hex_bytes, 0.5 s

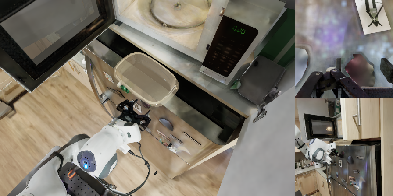R -21 738 335, 45 51 73, -76 -21 61, 67. Camera 547, 0 89 46, 100 0 0

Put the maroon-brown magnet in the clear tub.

7FF8047F98077FB8063E3
